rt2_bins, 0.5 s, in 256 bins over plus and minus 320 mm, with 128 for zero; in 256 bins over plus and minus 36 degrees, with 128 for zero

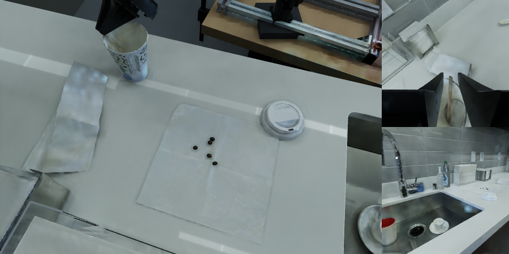R 298 -472 128, 64 -59 -49, -77 -52 -38, 22. Camera 720 -320 516, -46 3 -89, 3 100 2

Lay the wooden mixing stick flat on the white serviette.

0 128 128 128 127 127 128 255
